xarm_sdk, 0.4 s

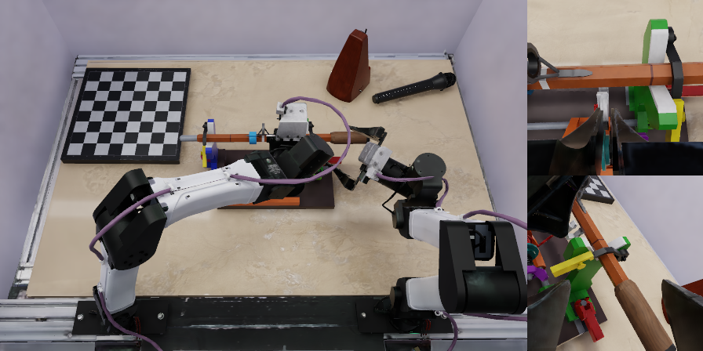R 327 -174 177, 55 83 4, 70 -49 52, 87. L 338 -55 138, 86 -1 -50, -2 -100 -1, 6. Camera -165 -13 957, 48 1 -88, 0 -100 -1
right.set_servo_cartesian([326.6, -174.5, 177.0, 85.6, -58.8, 150.4])
right.set_gripper_position(847)
left.set_servo_cartesian([337.5, -54.7, 137.9, -178.4, -59.7, -2.4])
left.set_gripper_position(61)

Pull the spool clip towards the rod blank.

right.set_servo_cartesian([326.5, -174.5, 177.0, 85.6, -58.8, 150.5])
right.set_gripper_position(846)
left.set_servo_cartesian([343.8, -54.1, 149.6, -177.7, -61.1, -3.5])
left.set_gripper_position(0)
